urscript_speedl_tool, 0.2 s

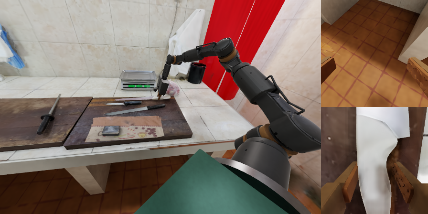R 14 419 702, -19 98 -3, -16 0 99, 34. L -643 774 47, -48 68 55, 77 3 64, 72. Base. Head -40 37. Camera 477, 4 59 81, 100 -7 0

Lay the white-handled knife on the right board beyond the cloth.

speedl(in_tool([-0.005, 0.002, 0.025, -0.01, 0.01, 0.00]), a=5) # right
rq_move(255) # right
speedl(in_tool([0.000, 0.000, 0.000, 0.00, 0.00, 0.00]), a=5) # left
rq_move(0) # left
set_base([0.000, 0.000, 0.00])
set_head([0.00, 0.00])
